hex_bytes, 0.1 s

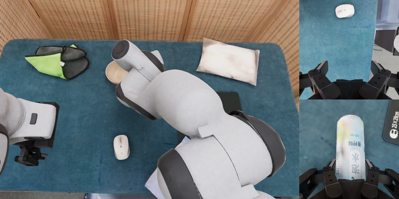R 43 843 428, 39 91 13, 32 0 -95, 53. L -267 556 111, -1 100 1, 0 1 -100, 85. Camera 868, 1 93 37, 100 -2 0

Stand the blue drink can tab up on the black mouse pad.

8077FD7E17FE7F57FDD84800800800800800800000
